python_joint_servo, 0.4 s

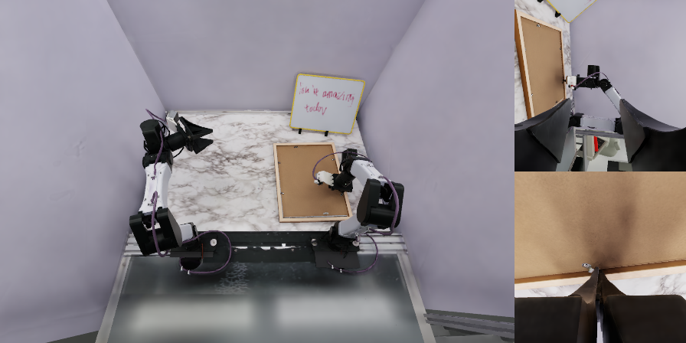R joints -10 87 49 -51 -3 -92, 235 -371 33, 3 5 -100, 99 -13 2, 0. L joints 14 71 58 -1 66 -73, 328 214 326, 61 -78 -12, 2 -13 99, 59. Camera -187 38 959, 49 -1 -87, 0 -100 1
right.servo_j([-0.167, 1.514, 0.861, -0.895, -0.052, -1.612])
right.gripper.move(0.000)
left.servo_j([0.241, 1.247, 1.011, -0.012, 1.145, -1.278])
left.gripper.move(0.059)

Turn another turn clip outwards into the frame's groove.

right.servo_j([-0.164, 1.533, 0.845, -0.886, -0.048, -1.610])
left.gripper.move(0.060)
